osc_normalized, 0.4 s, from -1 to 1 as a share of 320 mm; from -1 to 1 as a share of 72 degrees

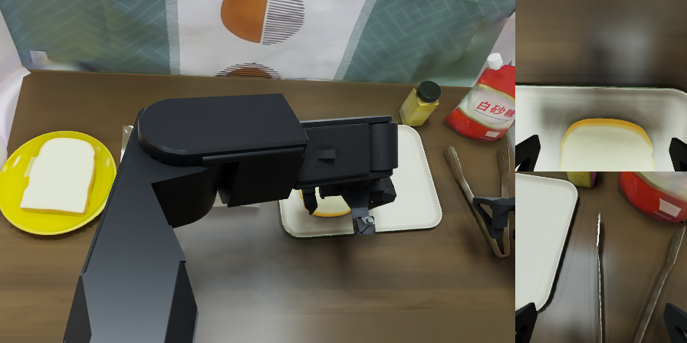R 399 -377 96, 67 16 -72, 23 -97 0, 99. L 397 -94 66, -20 -5 -98, -6 100 -4, 99. Camera 138 115 760, 42 -9 -90, -4 -100 8

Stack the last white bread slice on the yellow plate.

[0.000, 0.000, 0.000, 0.000, 0.000, 0.000, -0.99, -0.001, 0.003, -0.001, 0.011, -0.004, -0.003, -0.99]
